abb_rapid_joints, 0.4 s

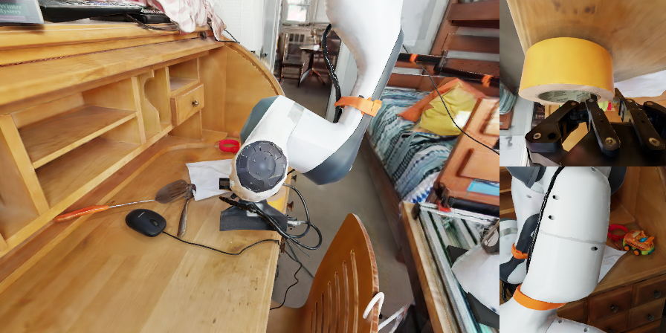R joints -36 34 42 -132 -100 114 151, 528 -94 55, 29 -71 -64, 93 37 2, 24. Camera 352 440 443, 26 -83 -50, -94 -33 6
MoveAbsJ [-36.0,34.2,41.8,-132.5,-100.2,113.5,151.4], vmax, fine, tool0;
g_MoveTo 24.1;

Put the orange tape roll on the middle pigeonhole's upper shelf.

MoveAbsJ [-44.4,13.8,51.5,-138.6,-88.0,123.5,138.5], vmax, fine, tool0;
g_MoveTo 0.0;
